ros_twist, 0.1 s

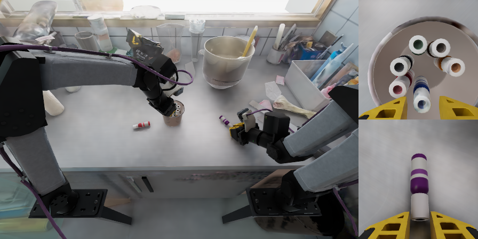R 283 -246 14, 72 45 -53, 54 -84 0, 15. L 325 41 87, 26 -25 -93, -69 -72 0, 25. Camera -87 -1 546, 62 -1 -79, -1 -100 1

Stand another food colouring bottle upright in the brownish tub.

right_twist: {linear: {x: 0.000, y: 0.000, z: 0.000}, angular: {x: 0.00, y: 0.00, z: 0.00}}
right_gripper: {position: 0.006}
left_twist: {linear: {x: 0.001, y: 0.001, z: 0.018}, angular: {x: 0.00, y: 0.00, z: 0.00}}
left_gripper: {position: 0.030}
